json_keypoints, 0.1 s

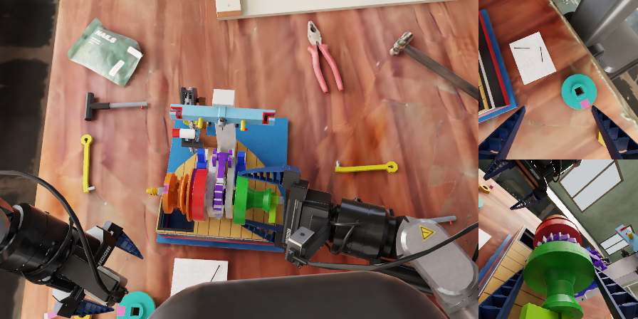R 314 -29 136, 35 92 -16, 64 -11 76, 90. L 200 192 77, -25 -47 -85, -86 51 -3, 92. Camera 134 -7 775, 37 -3 -93, -7 -100 0
{"right": {"points": [272.1, -139.7, 154.7, 279.0, -22.9, 93.7, 349.2, -35.0, 177.4]}, "left": {"points": [229.5, 248.8, 178.4, 151.7, 220.4, 75.1, 248.1, 163.6, 78.8]}}

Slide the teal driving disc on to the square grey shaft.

{"right": {"points": [272.0, -139.7, 154.6, 284.1, -23.7, 99.5, 344.2, -34.2, 171.5]}, "left": {"points": [204.9, 249.5, 160.6, 125.0, 231.8, 56.5, 216.3, 167.6, 57.2]}}
